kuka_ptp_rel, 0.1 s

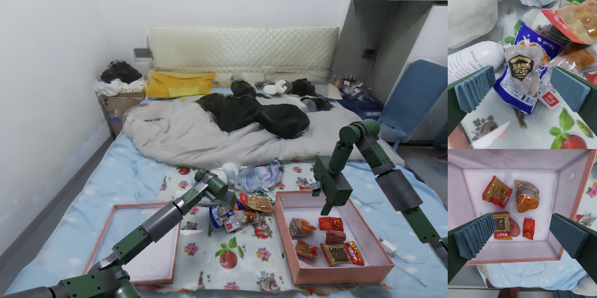R joints 153 -66 -123 -74 48 120 -66, 619 -349 192, 1 1 -100, 100 0 1, 75. L joints -124 -111 130 -58 -1 73 -16, 720 -4 73, 37 -21 -91, -49 -87 0, 77. Torso joints 505. Base. Camera 136 -3 786, 80 -1 -59, -2 -100 0

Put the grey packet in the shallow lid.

R: GRIP(74.5)
L: PTP_REL {A1 -0.01, A2 0.00, A3 0.00, A4 0.11, A5 0.00, A6 -0.19, A7 -0.03}
L: GRIP(76.4)
